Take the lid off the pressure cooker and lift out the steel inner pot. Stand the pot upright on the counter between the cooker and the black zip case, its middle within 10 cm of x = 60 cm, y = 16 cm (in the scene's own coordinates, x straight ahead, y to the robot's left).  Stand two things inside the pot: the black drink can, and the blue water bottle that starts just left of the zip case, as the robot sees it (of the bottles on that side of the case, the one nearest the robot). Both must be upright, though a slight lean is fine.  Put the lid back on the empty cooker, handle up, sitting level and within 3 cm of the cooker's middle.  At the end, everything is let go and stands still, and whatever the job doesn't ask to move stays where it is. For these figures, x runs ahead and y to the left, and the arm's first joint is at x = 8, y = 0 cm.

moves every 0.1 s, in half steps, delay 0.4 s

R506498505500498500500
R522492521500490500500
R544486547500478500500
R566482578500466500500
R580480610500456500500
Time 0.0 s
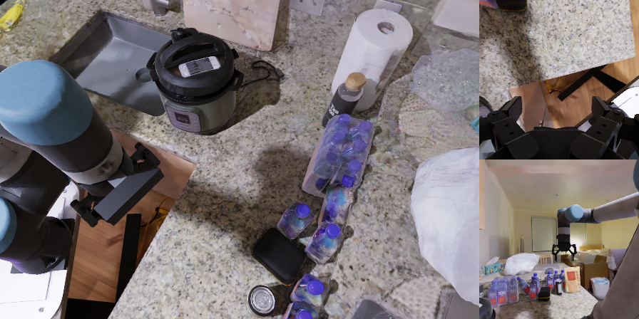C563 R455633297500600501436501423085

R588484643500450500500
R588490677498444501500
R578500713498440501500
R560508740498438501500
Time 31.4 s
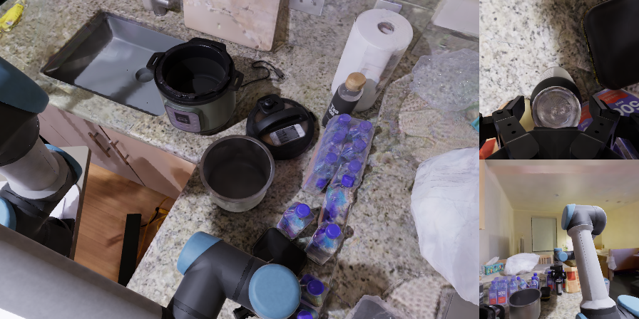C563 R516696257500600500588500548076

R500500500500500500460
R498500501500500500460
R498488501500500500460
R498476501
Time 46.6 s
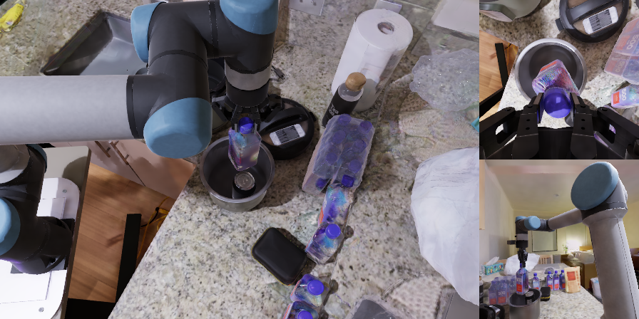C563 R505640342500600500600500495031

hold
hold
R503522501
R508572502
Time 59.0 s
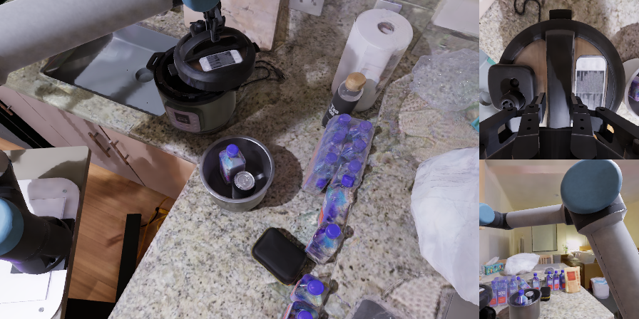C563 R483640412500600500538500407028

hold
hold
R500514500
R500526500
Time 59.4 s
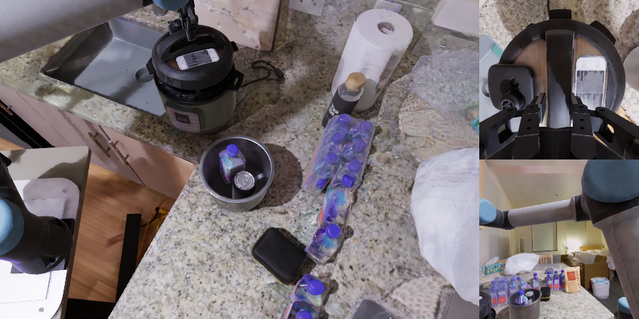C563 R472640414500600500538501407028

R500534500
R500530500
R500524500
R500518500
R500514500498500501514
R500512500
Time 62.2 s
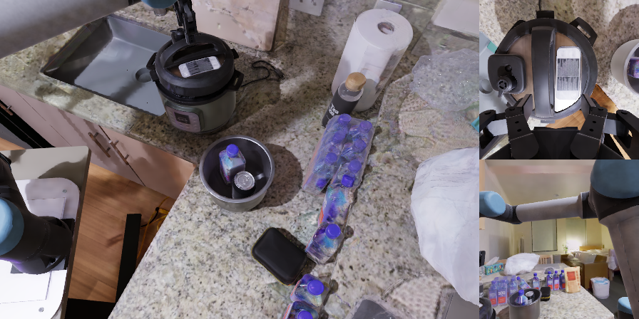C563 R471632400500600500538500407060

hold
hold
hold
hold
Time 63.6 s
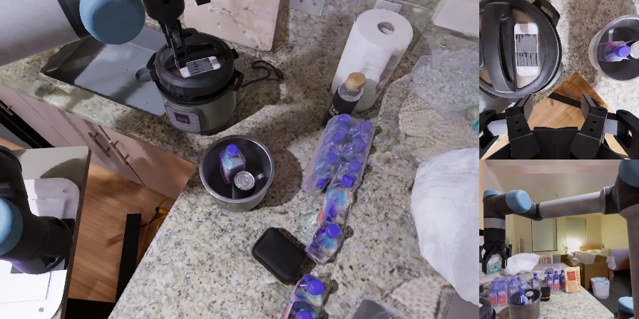C563 R469628381500600500538500407060

done
